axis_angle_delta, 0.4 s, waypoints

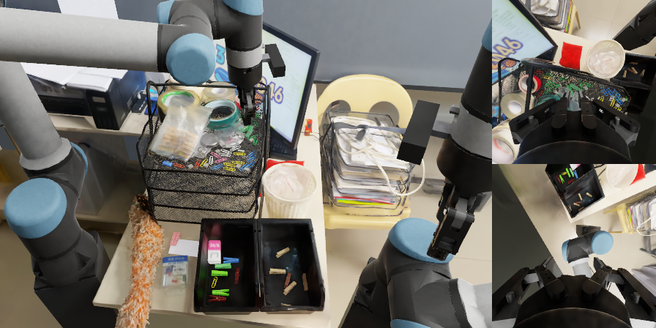R -128 -327 409, 0 -8 -100, 91 -41 3, 85. L 260 -24 297, 10 -4 -99, -96 -27 -9, 18. Camera -448 -87 794, 73 6 -68, 10 -99 2

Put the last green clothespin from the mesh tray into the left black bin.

right position: 0.0 0.0 0.0
left position: -0.8 -0.1 -0.5; rotation: -0.03 0.17 0.99 36.0; gripper: 1.8
